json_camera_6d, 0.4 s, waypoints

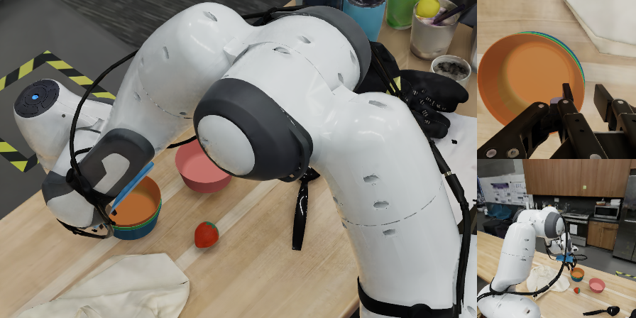R -235 99 1344, 14 54 83, -63 70 -35, 30. Camera 1157, 0 -65 -76
{"arm": {"position": [-0.235, 0.099, 1.344], "rotation": [0.767, 0.472, -0.434, -0.627, 0.696, -0.351], "gripper": 0.030}}

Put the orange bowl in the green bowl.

{"arm": {"position": [-0.237, 0.101, 1.346], "rotation": [0.768, 0.482, -0.422, -0.629, 0.691, -0.356], "gripper": 0.030}}
